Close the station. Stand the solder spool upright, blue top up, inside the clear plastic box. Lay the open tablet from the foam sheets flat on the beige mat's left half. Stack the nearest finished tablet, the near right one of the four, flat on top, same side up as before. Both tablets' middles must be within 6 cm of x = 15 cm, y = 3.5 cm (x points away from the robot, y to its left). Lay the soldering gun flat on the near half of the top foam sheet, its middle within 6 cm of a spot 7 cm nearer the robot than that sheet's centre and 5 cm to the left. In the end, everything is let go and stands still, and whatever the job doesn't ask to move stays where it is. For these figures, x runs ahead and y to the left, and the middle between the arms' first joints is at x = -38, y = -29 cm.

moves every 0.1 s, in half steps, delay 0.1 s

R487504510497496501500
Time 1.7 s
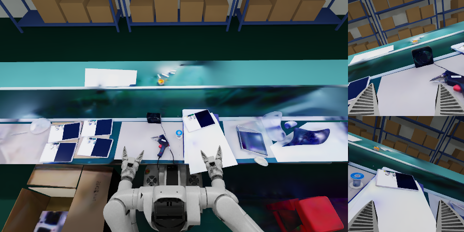C556 R560801383502536593594467511119e593752227 L428799383499536593596528490119e447764219

R476508520494494504500
R461508536491488507500
R453508545491484507500
R451506549491484505494
R456506549491486505494
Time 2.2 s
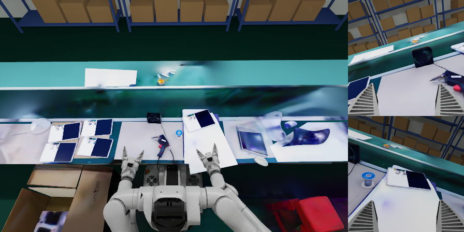C556 R552805388492544589594474522117e596762237 L428799383499536593596528490119e447764219

R460504548491488505494
R463504547491488505500
R461504547491488505500
R461504547493488506500e527524596
R465502548494488504495e528514594
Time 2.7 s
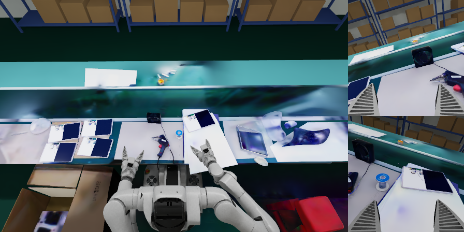C556 R540809397479552582592483534109e601775258 L428799383499536593596528490119e447764219

R464506545492486503495
R463504547491488505495
R463504547491488505500
R466502551493488506500
R465502548493488506500
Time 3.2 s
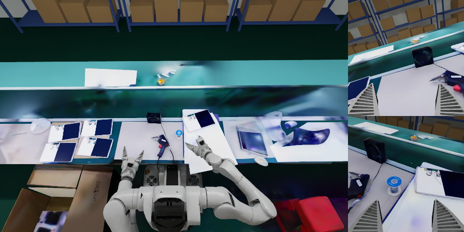C556 R529813406467558574589492546102e605778280 L428799383499536593596528490119e447764219

R462504549491488505494
R459504550491486507494
R459508557496492505500
R456514558
R464508550
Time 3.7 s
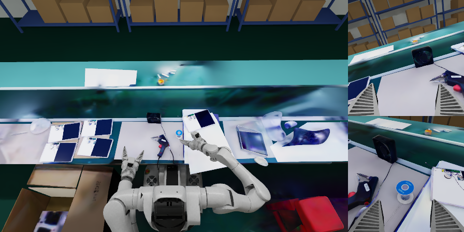C556 R518820415457563565584501555095e603780298 L428799383499536593596528490119e447764219

R475502539
R489500521
R498496510
R502498505
hold
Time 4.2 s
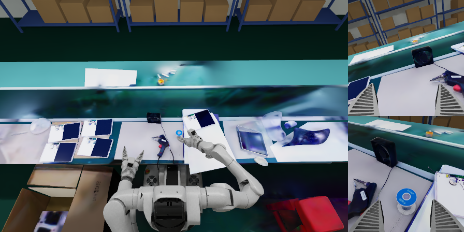C556 R513821421457562566584501554095e598784304 L428799383499536593596528490119e447764219

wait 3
R493514512
R486526522
R473538539502500501495
R465548553502500501495
R464540550501500503490
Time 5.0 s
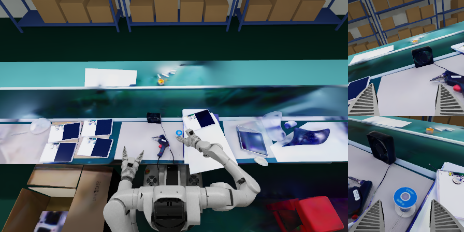C556 R510829426458563566584499554091e595786307 L428799383499536593596528490119e447764219

R472524547501500503490
R478516532501500503490
R483510525501500503494
R490502513501500503490
R495496507502500501490
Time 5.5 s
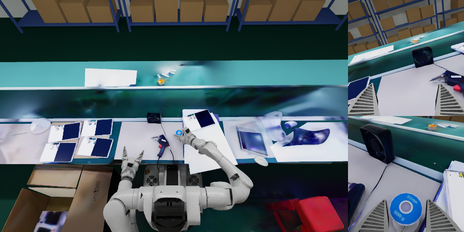C556 R505836434458562566584500554072e588789312 L428799383499536593596528490119e447764219

R497496503502500501490
R497496501502500501490
R497496501500500500495
R497498501500500500495
R498498499499500502495
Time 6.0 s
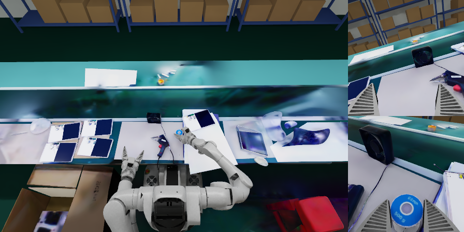C556 R505836435458562566584499554065e588789312 L428799383499536593596528490119e447764219

R498498499499500502505
hold
hold
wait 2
R500486500
R500472500
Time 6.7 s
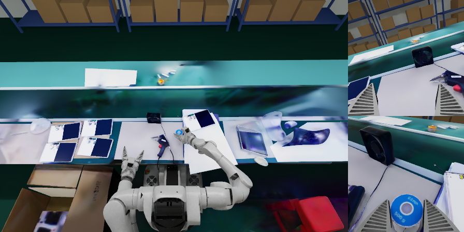C556 R505835435457562566584500554065e588789313 L428799383499536593596528490119e447764219

R507446499
R514424497
R526422496
R531430493
R521460496
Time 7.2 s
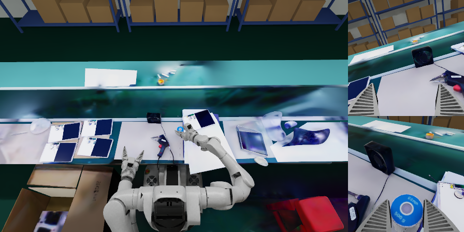C556 R508820434457562566584501554065e589787316 L428799383499536593596528490119e447764219

R509488499
hold
hold
hold
hold
R529498499501504498500
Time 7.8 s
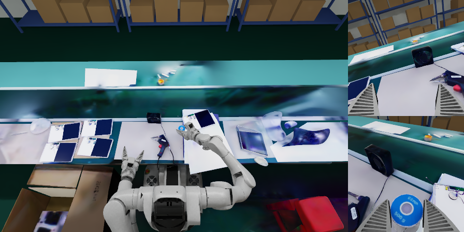C556 R510817433457562566584501554065e591785316 L428799383499536593596528490119e447764219

R558496496501510498500
R601504486500518500500
R628506478497522501500
R636516470496524498500
R632518471496522498500
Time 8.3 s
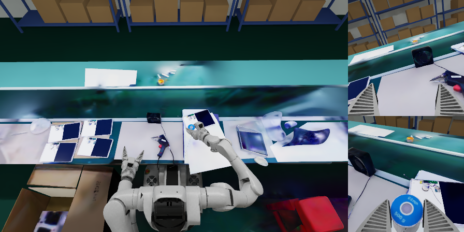C556 R532813433467560572591499542065e598783306 L428799383499536593596528490119e447764219

R630520470496522500500e540472421
R632520469496524500500
R637520468496524500500
R637520468495524502500
R640520472496524500500
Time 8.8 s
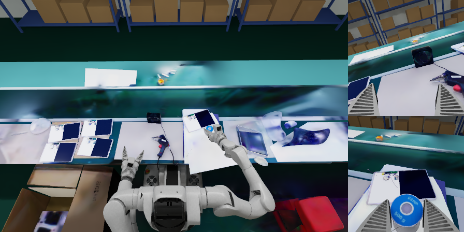C556 R567811429483560578597499522065e606777289 L428799383499536593596528490119e447764219

R642518473496524500500
R642516473496526500500
R643514473496526500500
R645512476497526501500
R645510476497526501500
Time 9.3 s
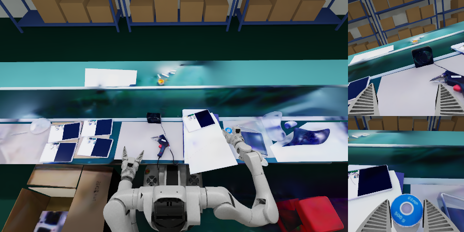C556 R603811424500561580600499501065e606776280 L428799383499536593596528490119e447764219

R645510476497526501500
R646506477497526501500
R644506478497526501500
R643506480498524499500
R610524485500518500500
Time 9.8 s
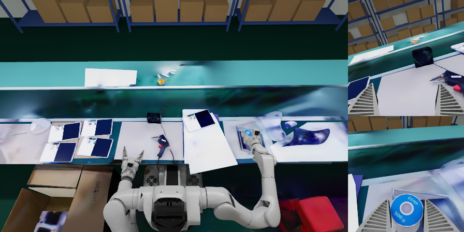C556 R639812419517562577598500478065e607775278 L428799383499536593596528490119e447764219

R579542492500514500500
R536572496500508500500
R516586498
R503578499
R505562498
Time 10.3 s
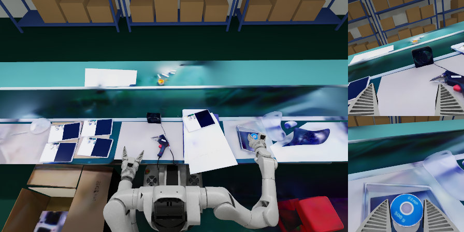C556 R652826418523562575596499471065e605777277 L428799383499536593596528490119e447764219

R503538499
R503520499
R502508501
R502506501
hold
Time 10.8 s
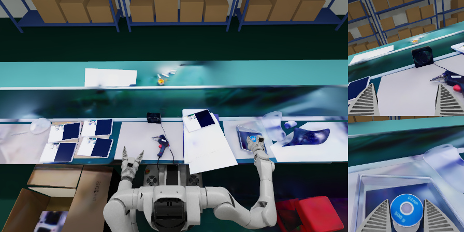C556 R653833418524562575595500470065e604779277 L428799383499536593596528490119e447764219

hold
hold
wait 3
R500500500500500500524
R500500500500500500524
R500500500500500500516
